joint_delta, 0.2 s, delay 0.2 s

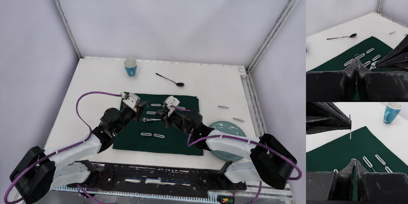R joints 47 77 31 36 -4 -4, 268 1 177, 61 77 -16, 79 -61 5, 4. L joints -40 64 26 38 -1 1, 289 64 223, 77 -64 -1, -64 -77 0, 1. Camera -162 28 930, 55 0 -84, 1 -100 1

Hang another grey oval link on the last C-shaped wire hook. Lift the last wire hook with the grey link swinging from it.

R383443595162362385504 L503499500493507500499
